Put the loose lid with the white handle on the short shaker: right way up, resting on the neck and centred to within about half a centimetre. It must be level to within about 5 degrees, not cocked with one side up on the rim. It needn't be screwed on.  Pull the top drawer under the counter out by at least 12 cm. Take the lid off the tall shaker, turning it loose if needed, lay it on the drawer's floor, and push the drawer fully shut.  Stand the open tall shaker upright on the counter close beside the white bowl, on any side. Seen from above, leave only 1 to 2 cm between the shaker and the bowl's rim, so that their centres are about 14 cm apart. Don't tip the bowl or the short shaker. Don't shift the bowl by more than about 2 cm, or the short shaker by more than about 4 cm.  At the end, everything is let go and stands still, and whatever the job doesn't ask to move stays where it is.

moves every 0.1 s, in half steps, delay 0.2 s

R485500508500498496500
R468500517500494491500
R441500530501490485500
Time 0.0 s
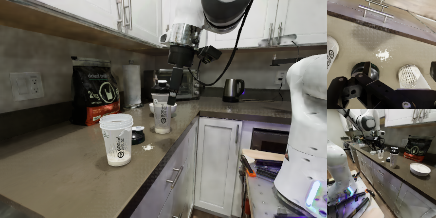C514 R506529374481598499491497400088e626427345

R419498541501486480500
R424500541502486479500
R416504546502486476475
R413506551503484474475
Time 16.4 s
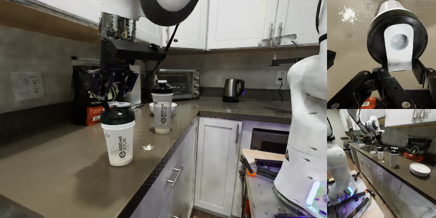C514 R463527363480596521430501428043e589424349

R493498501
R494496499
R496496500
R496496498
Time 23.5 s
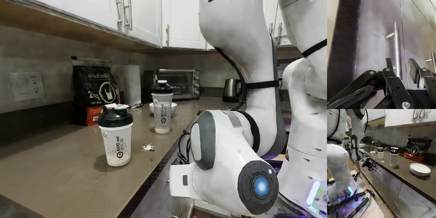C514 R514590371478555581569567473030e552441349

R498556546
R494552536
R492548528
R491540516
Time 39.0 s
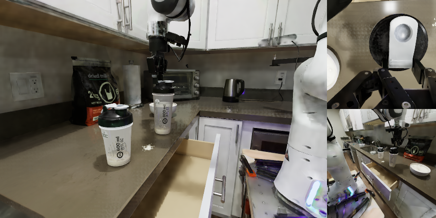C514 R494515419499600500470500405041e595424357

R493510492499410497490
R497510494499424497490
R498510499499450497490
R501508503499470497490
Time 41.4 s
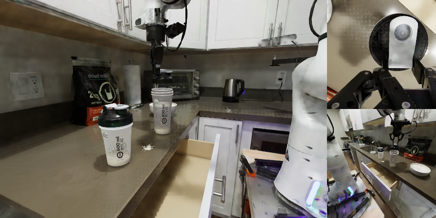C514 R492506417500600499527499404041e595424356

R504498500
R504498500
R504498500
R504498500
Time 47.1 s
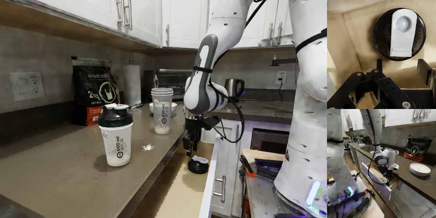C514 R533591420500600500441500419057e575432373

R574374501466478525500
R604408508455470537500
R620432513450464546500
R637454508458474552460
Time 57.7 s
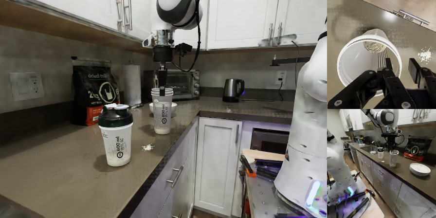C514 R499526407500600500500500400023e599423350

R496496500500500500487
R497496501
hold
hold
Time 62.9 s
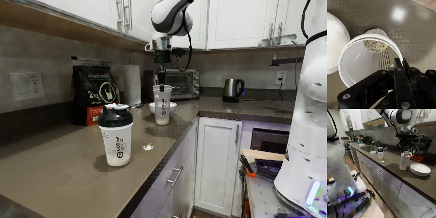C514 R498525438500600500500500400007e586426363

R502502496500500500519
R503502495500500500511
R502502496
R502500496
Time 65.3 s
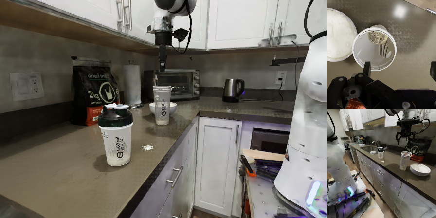C514 R499506437498600502500502400088e591424359

R497496501496500495500
R495498504
R493502505
R493504505
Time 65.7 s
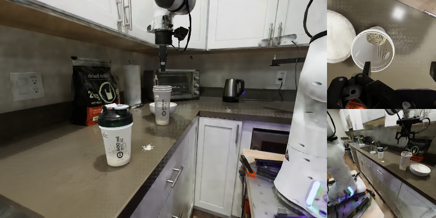C514 R499505437500600501500501400088e591425359

R496504503
hold
hold
hold
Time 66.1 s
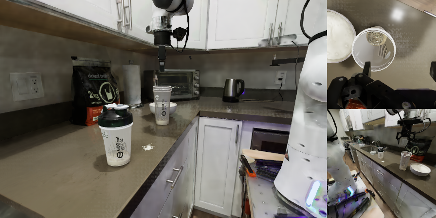C514 R498506438500600500500500400088e590425361

hold
hold
hold
hold
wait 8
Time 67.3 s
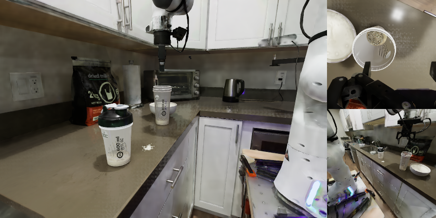C514 R499505438500600500500500400088e590425361

R501504498
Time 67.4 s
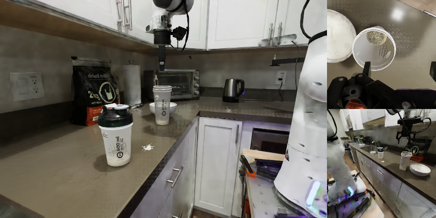C514 R499505438500600500500500400088e590425361

done
